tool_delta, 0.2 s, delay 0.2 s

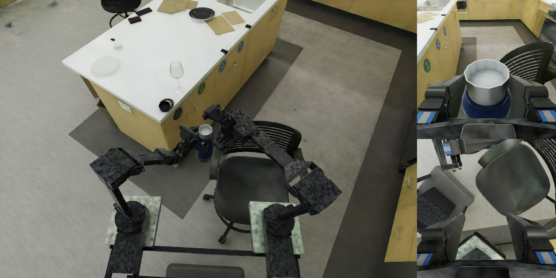R 82 809 440, -5 100 1, 70 3 71, 68. L -11 878 561, 61 21 77, 78 -1 -62, 65. Camera 1112, 0 86 51, 100 0 0

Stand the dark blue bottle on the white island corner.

R494498504500499500501 L533453505511504499458
